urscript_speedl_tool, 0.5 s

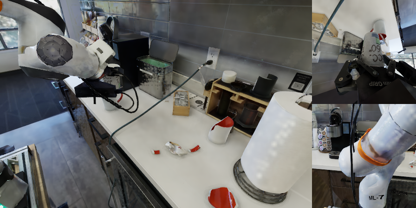R -196 272 632, 7 53 85, -100 4 6, 82. Camera 534, 0 56 83, 100 -1 0

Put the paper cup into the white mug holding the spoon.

speedl(in_tool([-0.094, 0.060, 0.080, -0.14, 0.00, -0.10]), a=5)
rq_move(17)
